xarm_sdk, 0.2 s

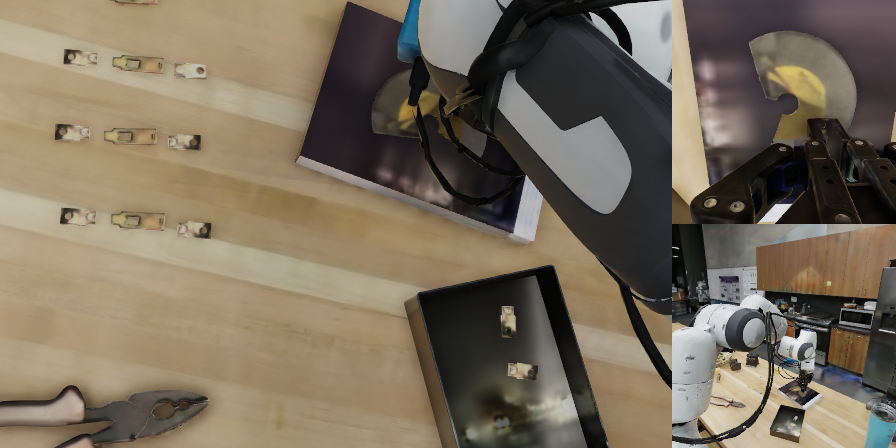R 597 -107 35, 1 3 -100, 93 -36 0, 11. Camera 297 206 695, 27 -27 -92, -7 -96 26
arm.set_servo_cartesian([597.0, -107.1, 34.9, -180.0, -1.6, 68.8])
arm.set_gripper_position(108)

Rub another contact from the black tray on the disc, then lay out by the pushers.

arm.set_servo_cartesian([592.5, -113.6, 30.7, -180.0, 0.0, 70.4])
arm.set_gripper_position(0)
